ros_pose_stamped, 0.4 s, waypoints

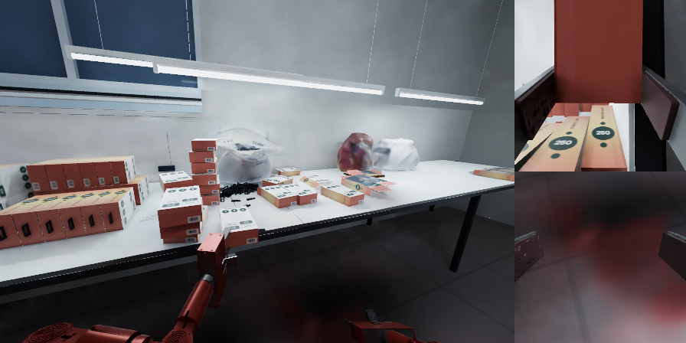R 610 -399 -334, 73 1 -68, 1 -100 -1, 94. L 605 95 32, 99 -12 0, 0 0 -100, 54. Base. Camera 91 1 383, 97 0 -23, 0 -100 1
right_pose: {position: {x: 0.6104, y: -0.3988, z: -0.3340}, orientation: {x: -0.916, y: -0.003, z: -0.401, w: 0.005}}
right_gripper: {position: 0.0940}
left_pose: {position: {x: 0.6050, y: 0.0955, z: 0.0322}, orientation: {x: -0.469, y: 0.529, z: -0.529, w: 0.470}}
left_gripper: {position: 0.0544}
base: {forward: 0.0000, left: 0.0000, turn_left: 0.000}

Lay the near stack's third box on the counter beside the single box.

right_pose: {position: {x: 0.6105, y: -0.3988, z: -0.3338}, orientation: {x: -0.916, y: -0.002, z: -0.401, w: 0.005}}
left_pose: {position: {x: 0.6048, y: 0.0952, z: 0.0284}, orientation: {x: -0.468, y: 0.529, z: -0.529, w: 0.470}}
left_gripper: {position: 0.0676}
base: {forward: 0.0000, left: -0.0001, turn_left: 0.000}
